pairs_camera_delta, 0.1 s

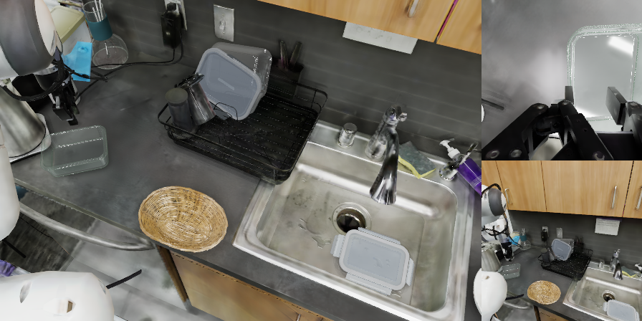R -459 -122 1028, 4 64 77, 19 75 -63, 40. Camera 1016, 0 -58 -82

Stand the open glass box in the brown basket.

position x=-16 y=+0 z=+3 rotation rx=-2.0 ry=-1.8 rz=-1.9 grip=+1
